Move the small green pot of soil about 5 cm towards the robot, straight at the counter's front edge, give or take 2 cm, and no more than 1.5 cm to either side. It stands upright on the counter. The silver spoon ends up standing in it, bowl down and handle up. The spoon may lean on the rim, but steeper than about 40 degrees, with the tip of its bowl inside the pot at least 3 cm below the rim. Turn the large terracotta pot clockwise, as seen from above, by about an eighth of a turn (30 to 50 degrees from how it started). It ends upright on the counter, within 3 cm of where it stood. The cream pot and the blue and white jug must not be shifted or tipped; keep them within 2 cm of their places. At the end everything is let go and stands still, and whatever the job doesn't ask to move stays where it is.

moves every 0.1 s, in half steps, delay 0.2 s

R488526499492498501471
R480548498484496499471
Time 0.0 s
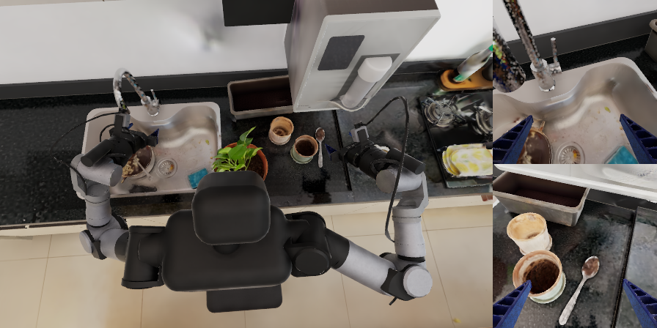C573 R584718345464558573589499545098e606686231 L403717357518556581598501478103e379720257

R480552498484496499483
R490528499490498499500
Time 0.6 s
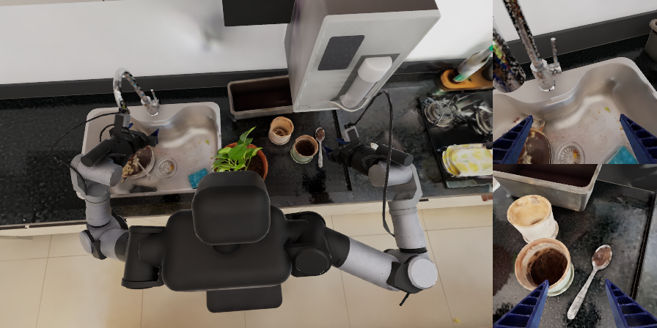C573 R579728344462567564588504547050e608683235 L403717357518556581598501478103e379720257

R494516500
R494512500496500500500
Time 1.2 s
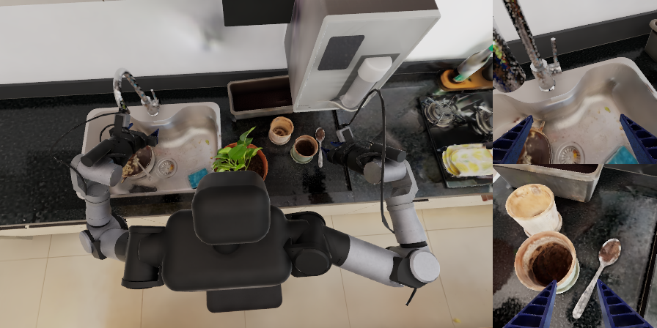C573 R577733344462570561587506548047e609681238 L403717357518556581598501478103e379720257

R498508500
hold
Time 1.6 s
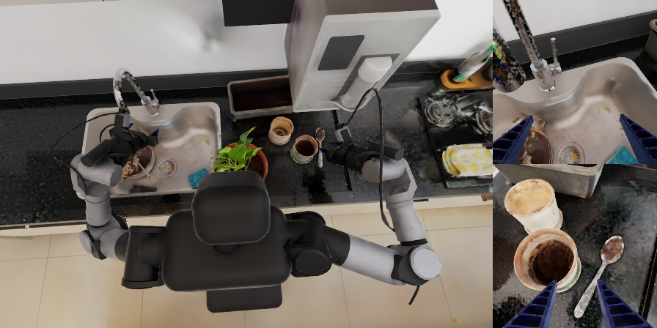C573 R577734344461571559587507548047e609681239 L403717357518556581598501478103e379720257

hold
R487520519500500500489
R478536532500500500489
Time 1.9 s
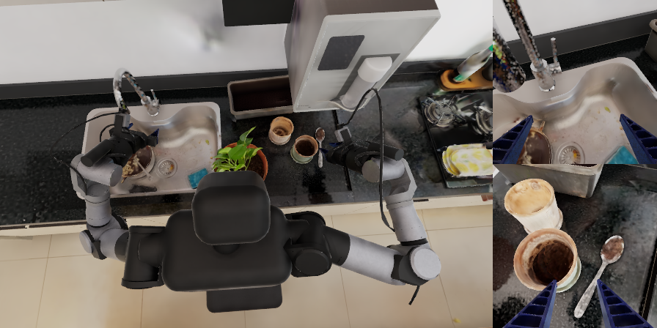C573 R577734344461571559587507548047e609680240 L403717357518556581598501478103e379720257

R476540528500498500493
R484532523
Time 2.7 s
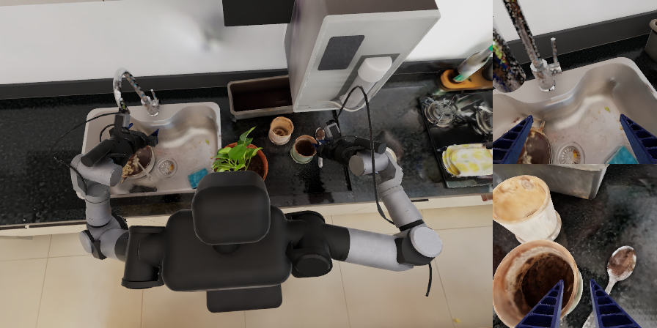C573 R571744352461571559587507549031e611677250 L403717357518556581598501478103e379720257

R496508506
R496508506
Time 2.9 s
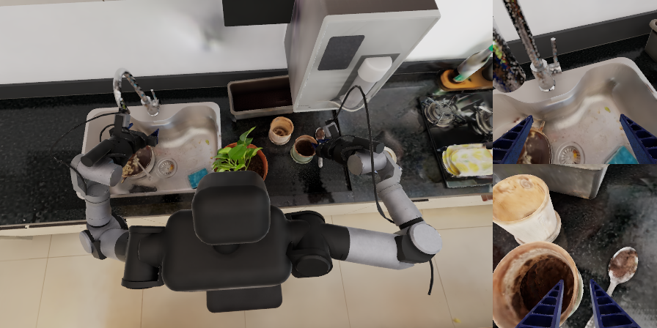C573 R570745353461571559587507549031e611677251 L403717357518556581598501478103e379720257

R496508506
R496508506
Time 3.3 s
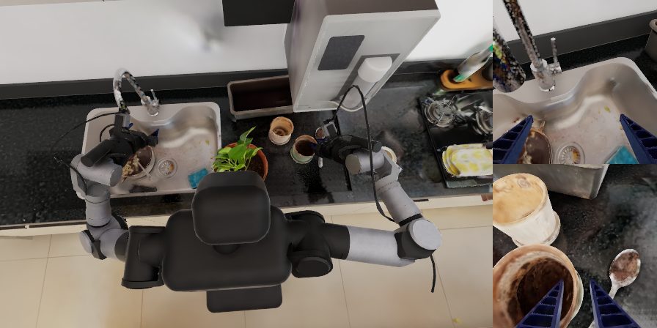C573 R570746355461571559587508549031e611676253 L403717357518556581598501478103e379720257

R500500500500500500469
R500500500500500500483
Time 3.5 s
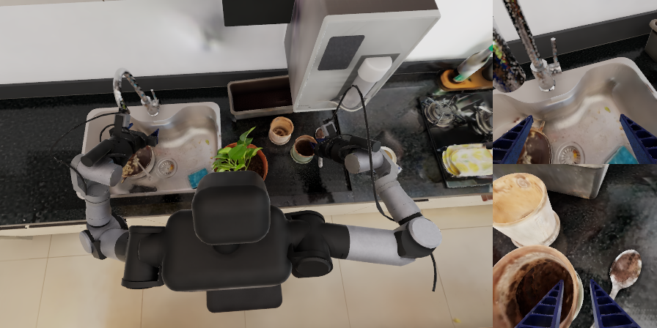C573 R570746355461571559587508549018e611676253 L403717357518556581598501478103e379720257

R500502498500500500493
R500502498500500500493
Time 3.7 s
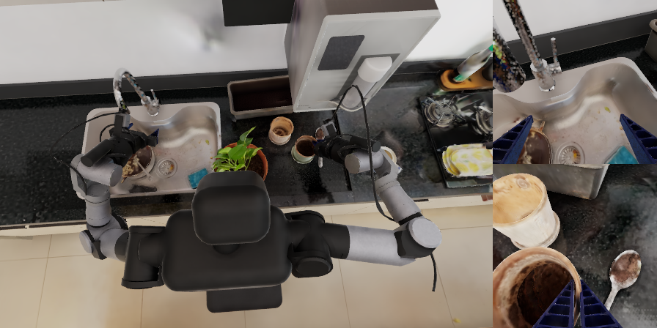C573 R570746355461571559587507549008e611676253 L403717357518556581598501478103e379720257

R500500500500500500493
hold
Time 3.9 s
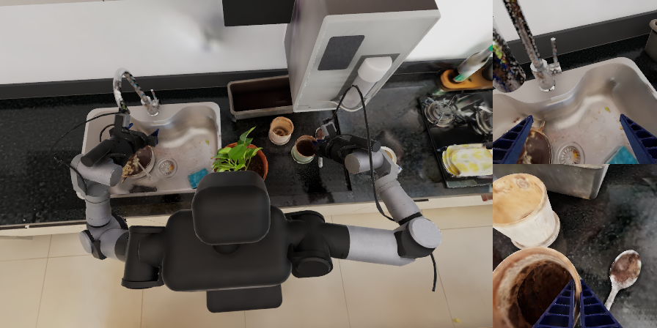C573 R570746355461570559587507549008e611676253 L403717357518556581598501478103e379720257

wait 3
R499492488
R498484478
R494484472
R494488472
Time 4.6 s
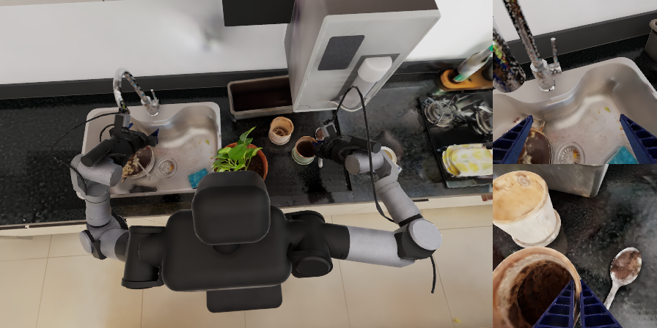C573 R570745351461571559587508548008e611677250 L403717357518556581598501478103e379720257

R494494472
R497494484
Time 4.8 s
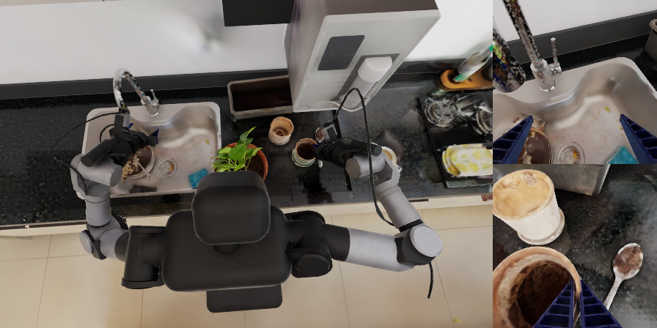C573 R569745349461571559587508549008e610678247 L403717357518556581598501478103e379720257

R495496488
R497498490
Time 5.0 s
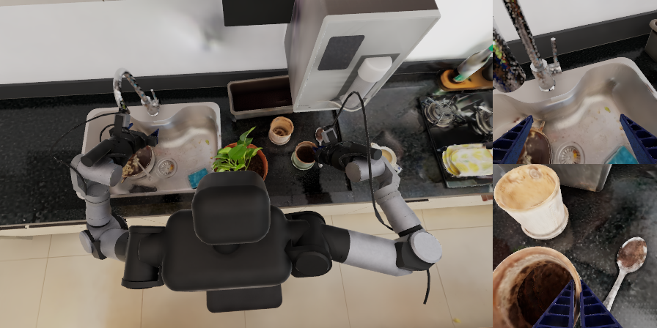C573 R569745346461571559587508549008e610679244 L403717357518556581598501478103e379720257

R497500490
R497498492
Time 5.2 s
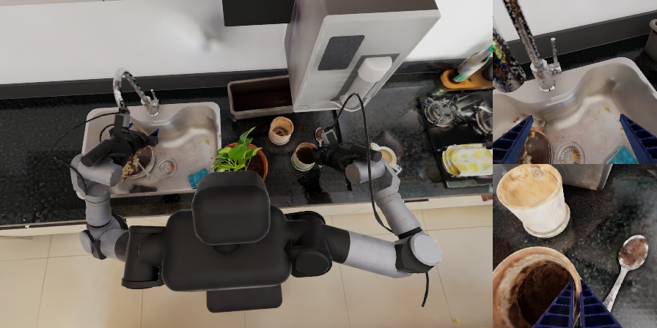C573 R569745345461571559587508548008e610679243 L403717357518556581598501478103e379720257

R498498496
R498500498
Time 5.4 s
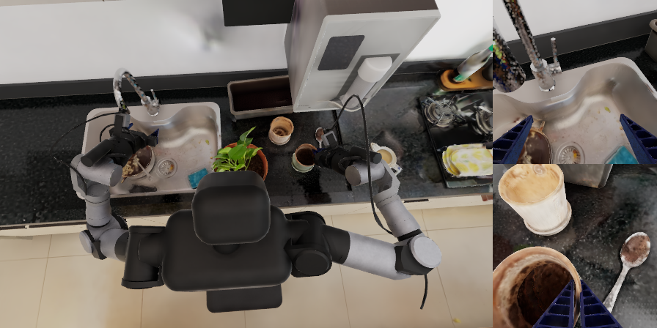C573 R568746344461571559587508549008e610679242 L403717357518556581598501478103e379720257

R498502498
R498504498
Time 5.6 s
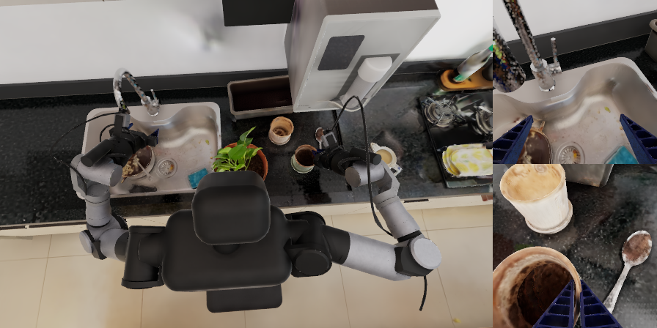C573 R569746344461571559587507549008e610680242 L403717357518556581598501478103e379720257

hold
R500502498500500500523
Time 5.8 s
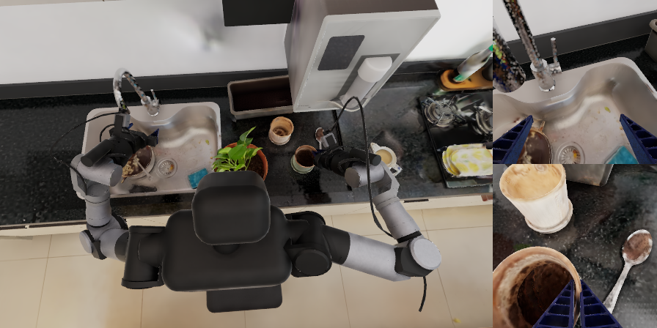C573 R568746344461571559587507549008e610680241 L403717357518556581598501478103e379720257

R500502498500500500523
R500502498500500500517
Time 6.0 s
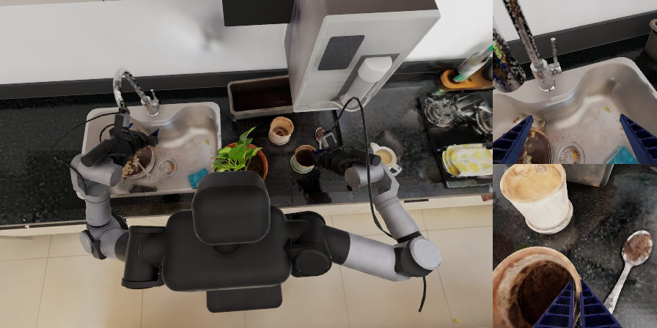C573 R568746344461571559587507549012e610680241 L403717357518556581598501478103e379720257

hold
hold
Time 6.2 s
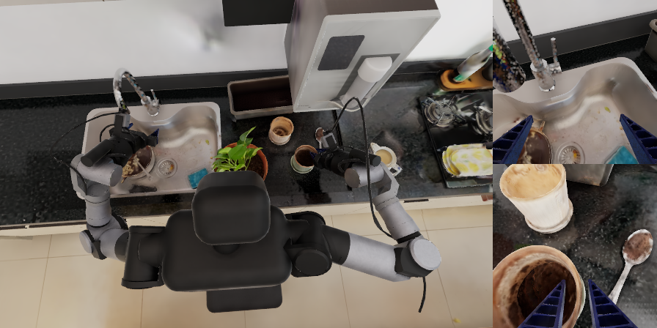C573 R568747343461571559587507549029e610680241 L403717357518556581598501478103e379720257

hold
hold
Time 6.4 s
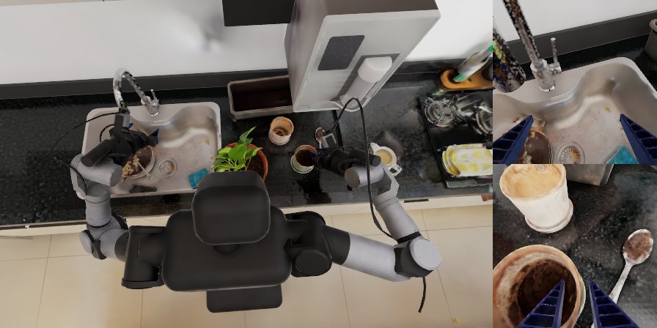C573 R568747343461571559587507549029e609680240 L403717357518556581598501478103e379720257

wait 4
R518470475
R536440449
R549454454508514501500
R548480468514524503500
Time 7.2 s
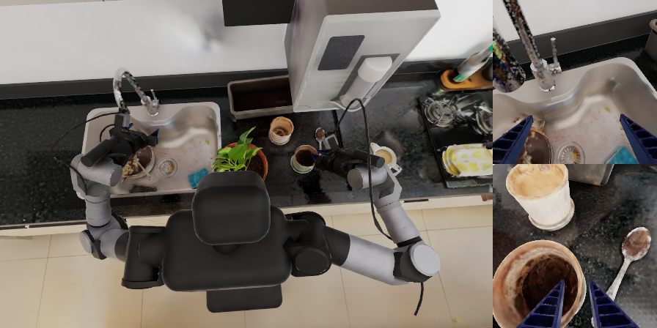C573 R571741338461571559587508549029e608682234 L403717357518556581598501478103e379720257

R540504473517528507500
R534512479517528507500
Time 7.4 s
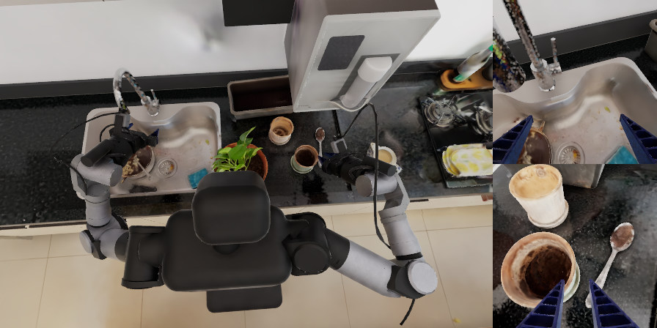C573 R577739335465567566591506542029e604685225 L403717357518556581598501478103e379720257

R519514484508518505500
R509516487508516505500
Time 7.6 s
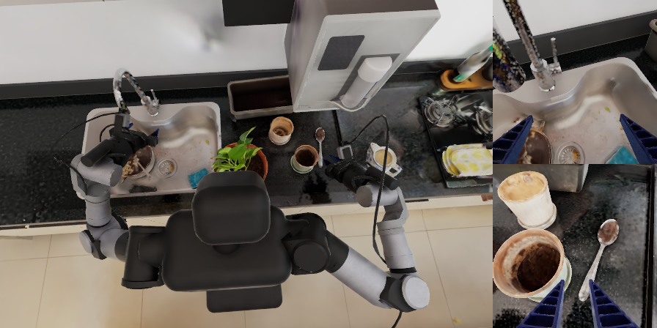C573 R581740332472561574595506531029e599688217 L403717357518556581598501478103e379720257

R509518489512518505500
R505520486510518505500
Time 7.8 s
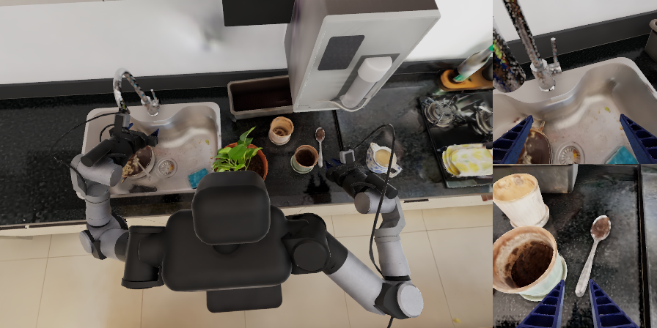C573 R582741332475559577596506527029e596691213 L403717357518556581598501478103e379720257

R501516490508514505507
R499512492506512506507
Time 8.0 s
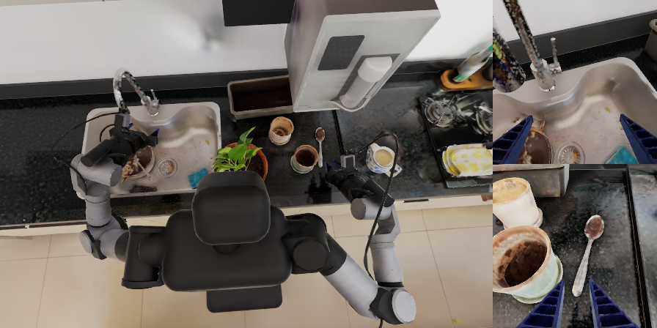C573 R583743331479555581598506521029e593693210 L403717357518556581598501478103e379720257

R502512494504510504500
R500510496504508502500
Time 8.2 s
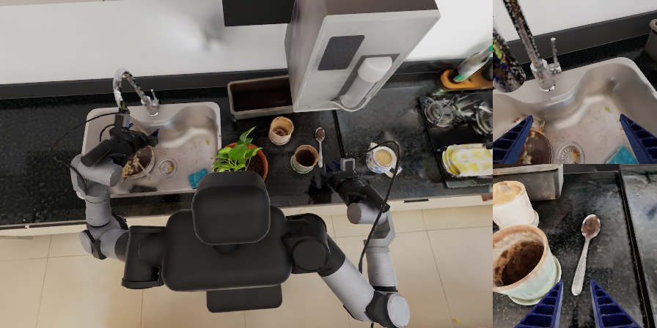C573 R584744330482553583598508517035e590695207 L403717357518556581598501478103e379720257

R500508496504508502500
R500508496506508504500
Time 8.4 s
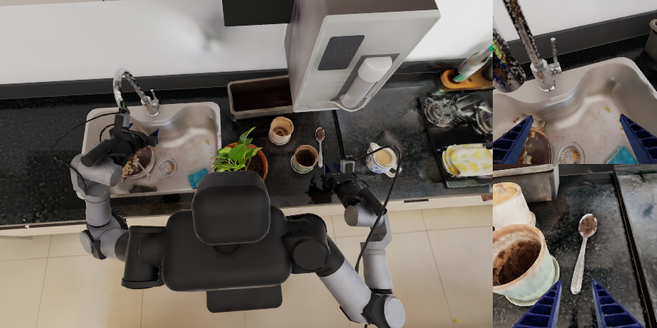C573 R584746329485551585599508513036e587697206 L403717357518556581598501478103e379720257

R500508496506508504500
R500506496
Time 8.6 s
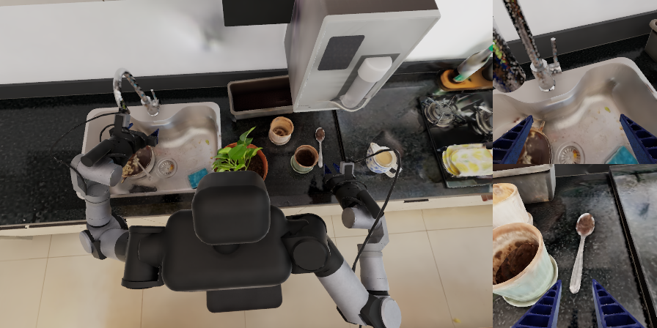C573 R584746329487549586599508510036e585699204 L403717357518556581598501478103e379720257

hold
hold
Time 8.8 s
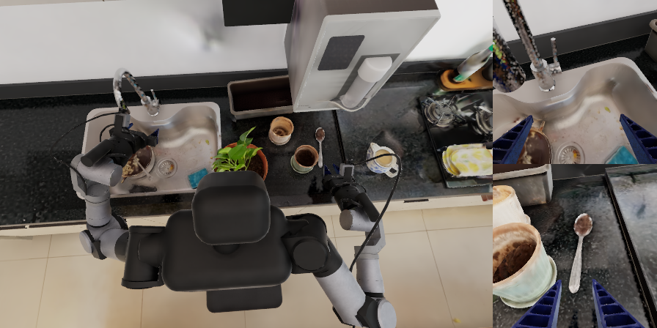C573 R584747328488548587599509509036e584699204 L403717357518556581598501478103e379720257

hold
R496522520500500500496
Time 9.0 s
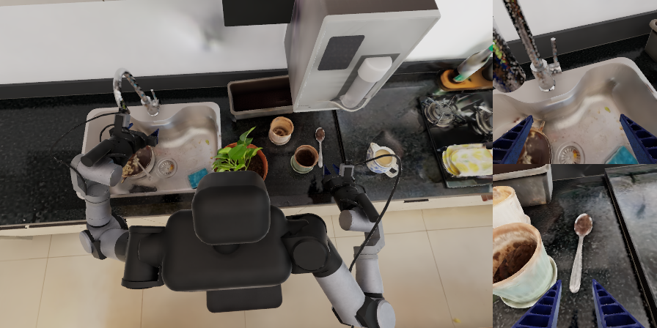C573 R584747329488548587599508509035e584701204 L403717357518556581598501478103e379720257

R493544541
R491542537
R493538533498500502494
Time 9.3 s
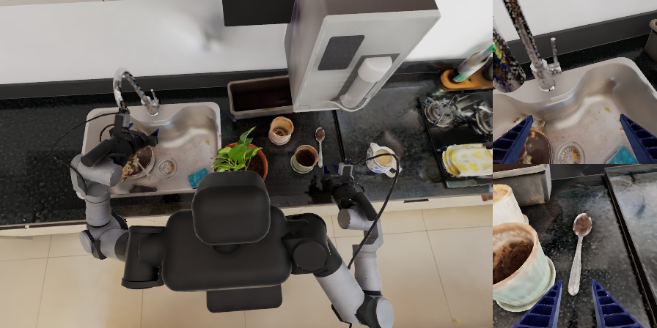C573 R584751332488548587599508509033e584704207 L403717357518556581598501478103e379720257

R494536531498500500494
R494532531
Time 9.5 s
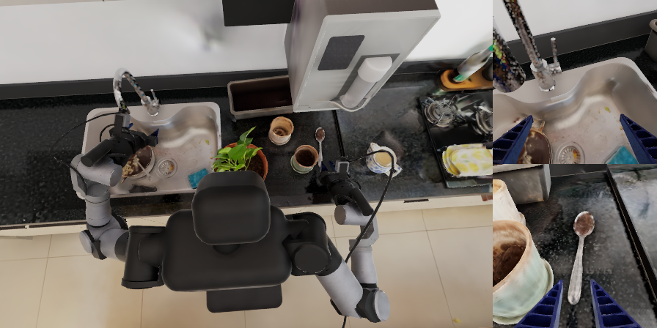C573 R583754335488548587599508509030e585709210 L403717357518556581598501478103e379720257

R496528524
R497518514
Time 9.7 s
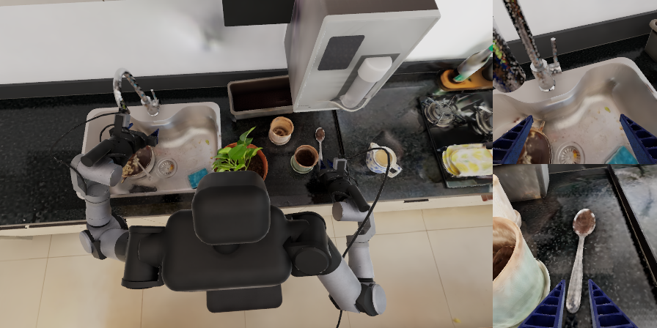C573 R582758339488548587599508509027e585712213 L403717357518556581598501478103e379720257

R499514510
R499516512
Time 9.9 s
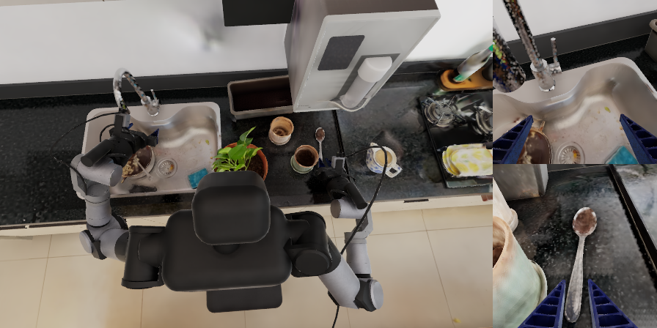C573 R582759340488548587599508509027e585714215 L403717357518556581598501478103e379720257

R499514512
R499512508
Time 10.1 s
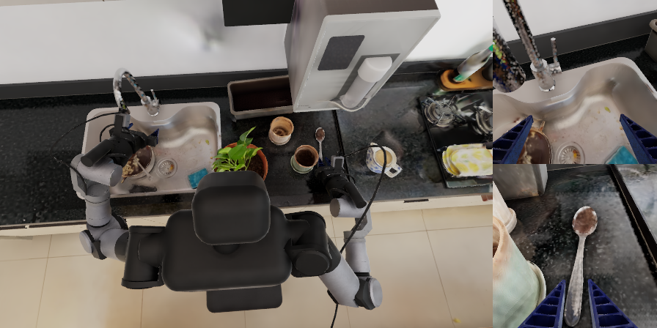C573 R582761342488548587599508509027e585716216 L403717357518556581598501478103e379720257

R498510506
R499510508
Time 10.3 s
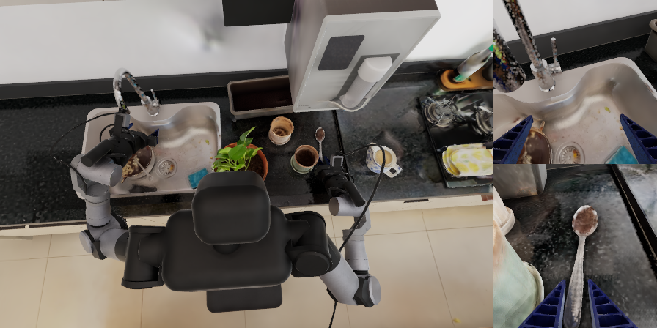C573 R582762342488548587599508509027e584716217 L403717357518556581598501478103e379720257

R499508508
R499510508
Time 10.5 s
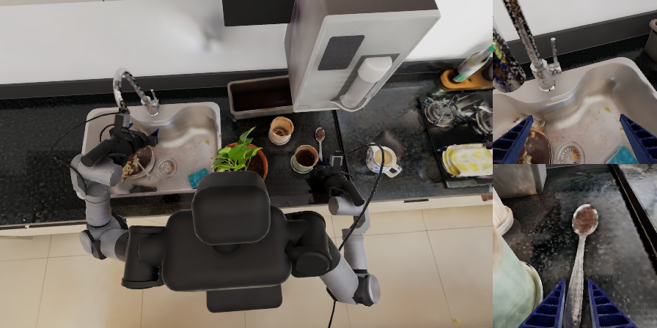C573 R582763343488548587599508509027e584717218 L403717357518556581598501478103e379720257

R498508506
R500504502500502502489
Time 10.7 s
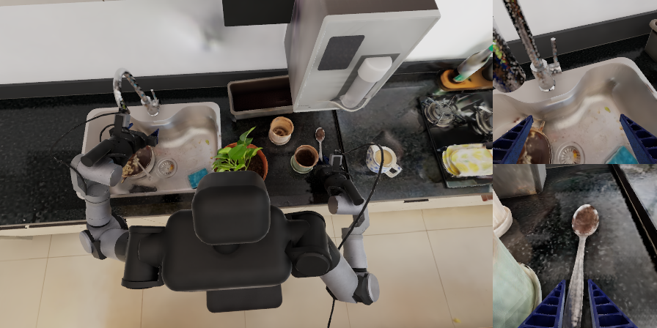C573 R582763344488548587599508509027e584718219 L403717357518556581598501478103e379720257

R500502500500502502489
R500502500500500500478
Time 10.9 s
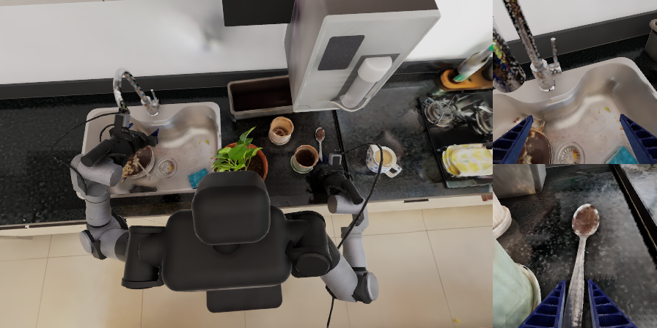C573 R581764344488548587599509508020e584718219 L403717357518556581598501478103e379720257

R500502500500500500483
R500502500500500500485
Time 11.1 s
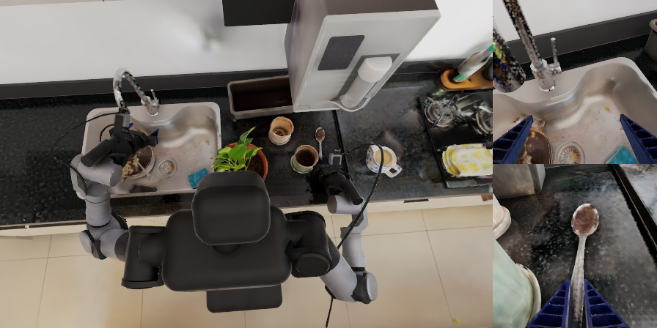C573 R581764344488548587599509508016e584718219 L403717357518556581598501478103e379720257

R500502500500500500485
R500502500500500500485
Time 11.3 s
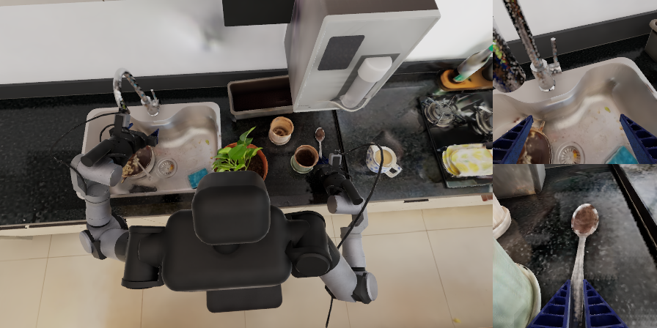C573 R581764344488548587599509508016e584718219 L403717357518556581598501478103e379720257

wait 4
R499460488488498501490
R498420476478498500490
R494390478478496496490
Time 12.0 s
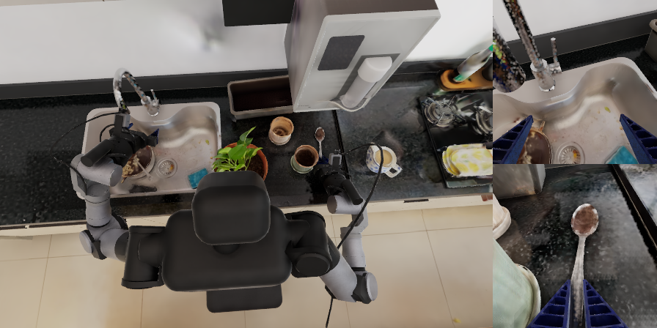C573 R581763343487552585599511508016e586717219 L403717357518556581598501478103e379720257

R484392479474496498490
R480394479472496498490
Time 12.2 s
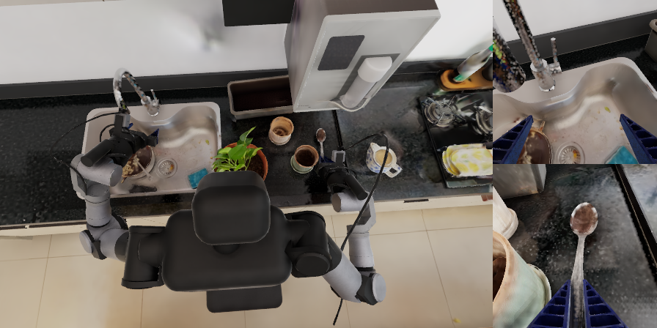C573 R581752340487560579599512507016e591711221 L403717357518556581598501478103e379720257

R477394482470496496490
R477396484470496496490
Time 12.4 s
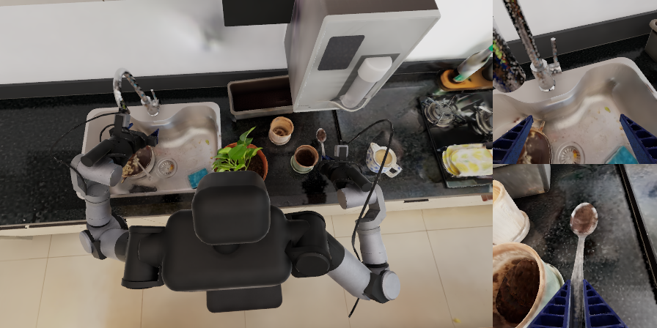C573 R578740336485571569599514506016e601701229 L403717357518556581598501478103e379720257

R477396484470496496490
R481398483470498496490
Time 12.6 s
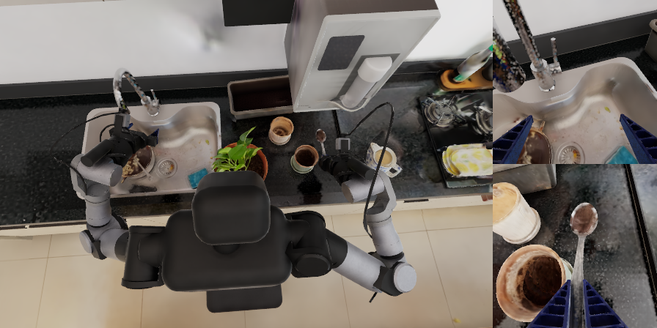C573 R575730334485579559599515506016e607691238 L403717357518556581598501478103e379720257

R479398484470496498490
R476414478468498499490
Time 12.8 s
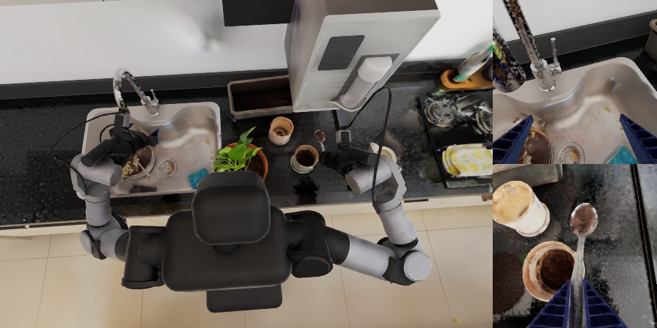C573 R572720331484586548599515505016e610680247 L403717357518556581598501478103e379720257

R474430472468498499490
R471458466470498500490
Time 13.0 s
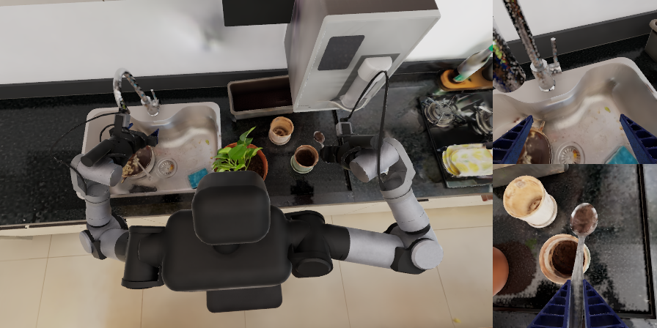C573 R569713328484592537599516504015e610669255 L403717357518556581598501478103e379720257

R473478466476500500490
R477490468480498500490
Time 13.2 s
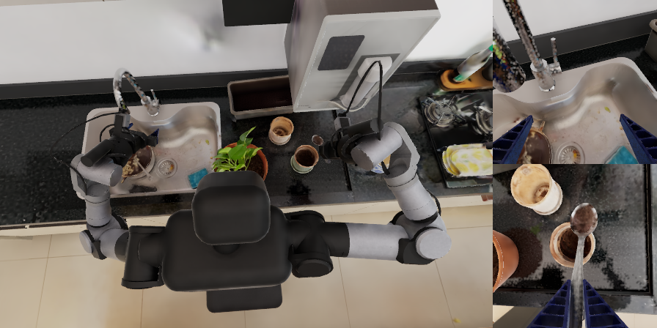C573 R566709324483595527599517503015e609663259 L403717357518556581598501478103e379720257

R482498473484498499490
R486502479490500499490
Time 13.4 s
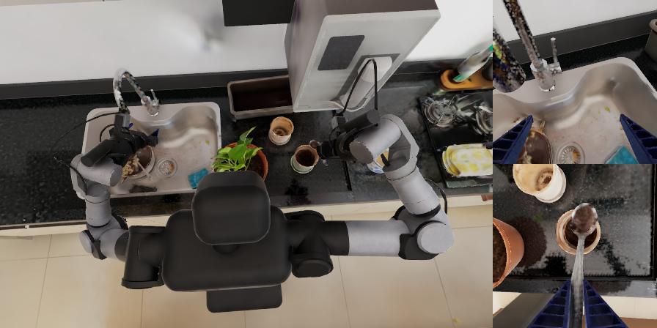C573 R565708322483596521599517502015e609660260 L403717357518556581598501478103e379720257

R488504481492498499490
R489504485494498500490
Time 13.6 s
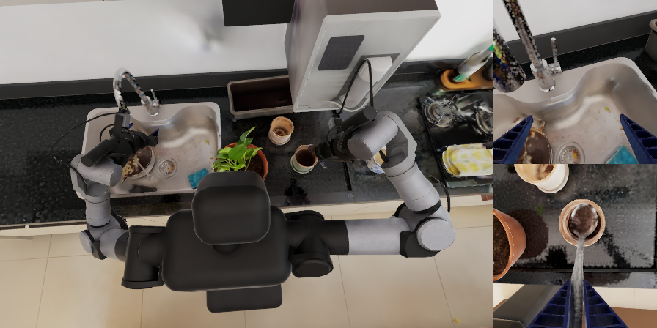C573 R563708319483597517599517501015e608659262 L403717357518556581598501478103e379720257

R491504489494500500490
R493502489
